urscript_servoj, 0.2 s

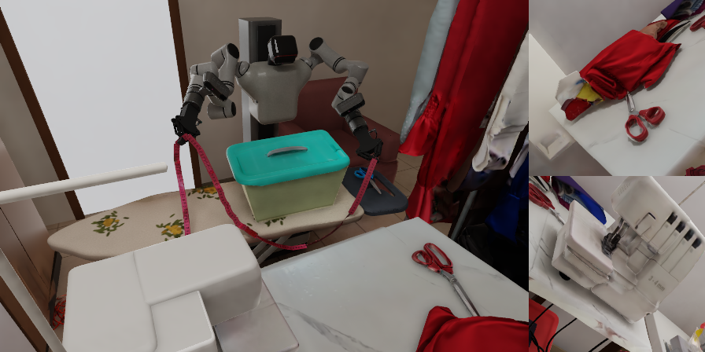R joints 44 107 -28 -101 -177 -79 115, 524 -521 270, 84 -40 -36, -1 -68 73, 1. L joints -69 -95 133 59 175 37 -219, 674 57 163, 92 -20 -34, -37 -73 -58, 1. Camera 1328 -604 644, -78 32 -53, 38 92 0
servoj([0.7722, 1.8672, -0.4834, -1.7661, -3.0914, -1.3809, 2.0006]) # right
rq_move(249) # right
servoj([-1.2042, -1.6639, 2.3164, 1.0345, 3.0518, 0.6509, -3.8273]) # left
rq_move(250) # left

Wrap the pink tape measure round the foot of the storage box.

servoj([0.6692, 1.8035, -0.4585, -1.9604, -2.9826, -1.7111, 2.2156]) # right
rq_move(255) # right
servoj([-1.1584, -1.6852, 2.2535, 1.0711, 3.0054, 0.6622, -3.8936]) # left
rq_move(255) # left
